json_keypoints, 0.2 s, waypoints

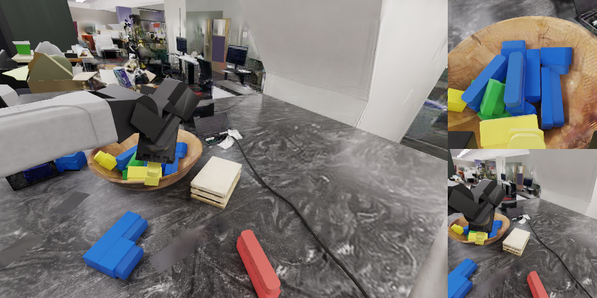R 580 58 151, 52 64 -56, 66 -72 -21, 28. Camera 311 -283 444, 75 40 -52, 51 -85 8
{"arm": {"points": [517.8, -19.6, 218.4, 564.3, 75.2, 156.4, 596.2, 40.4, 146.0]}}

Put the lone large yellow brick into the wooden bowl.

{"arm": {"points": [542.2, 18.1, 196.7, 594.4, 108.6, 136.8, 609.4, 95.7, 133.7]}}
